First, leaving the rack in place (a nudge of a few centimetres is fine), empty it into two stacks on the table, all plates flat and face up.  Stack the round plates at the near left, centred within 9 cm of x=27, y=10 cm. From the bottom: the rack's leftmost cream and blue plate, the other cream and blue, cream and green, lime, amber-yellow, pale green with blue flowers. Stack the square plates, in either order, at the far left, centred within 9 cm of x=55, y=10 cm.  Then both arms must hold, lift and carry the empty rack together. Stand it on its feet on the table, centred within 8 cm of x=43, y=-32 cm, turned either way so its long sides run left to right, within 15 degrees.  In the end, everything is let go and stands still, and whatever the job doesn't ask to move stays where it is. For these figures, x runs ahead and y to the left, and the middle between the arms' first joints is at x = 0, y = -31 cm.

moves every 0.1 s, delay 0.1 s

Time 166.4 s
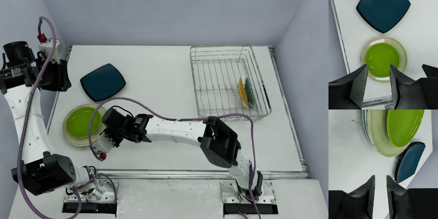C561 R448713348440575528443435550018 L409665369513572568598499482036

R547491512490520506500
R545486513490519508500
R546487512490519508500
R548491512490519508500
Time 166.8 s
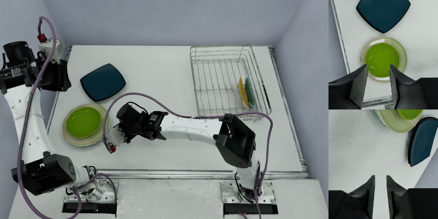C561 R464710351442575533457438566018 L409665369513572568598499482036

R547494512490519507500
R547497510489518507500
R532499507491513505500
R533500506491513505500
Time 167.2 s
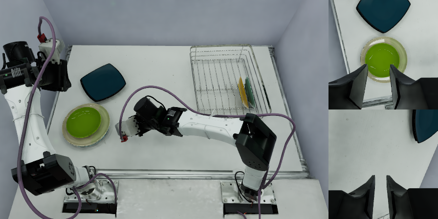C561 R478707355444573538473440576018 L409665369513572568598499482036

R534501505490513505500
R544504505488514505500
R548501508488516506500
R549499508488517506500
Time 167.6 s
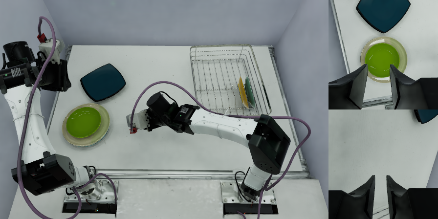C561 R489706358445573541487444582018 L409665369513572568598499482036

R547501505488516506500
R547504503487516505500
R548507502485515505500
R548508502485515504500
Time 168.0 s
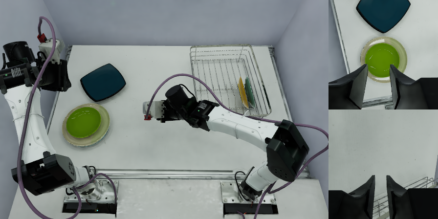C561 R501702362446571545503448585018 L409665369513572568598499482036

R548509501484515504500
R548509499484515504500
R548510498484514504500
R548510497484514504500
